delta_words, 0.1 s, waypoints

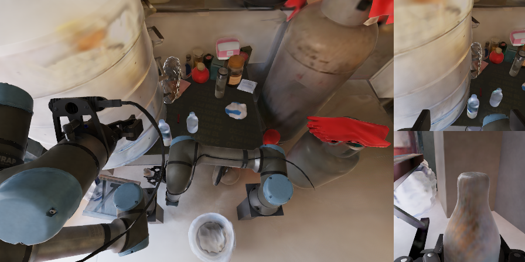R -352 1451 459, -93 22 29, 29 0 96, 56. L -197 429 269, -6 62 78, 100 1 8, 88. Camera 1600, 0 87 48, 100 0 0

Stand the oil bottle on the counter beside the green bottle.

R right 49 up 83 near 49 tipaway 0 close 40 L right 0 tipaway 0
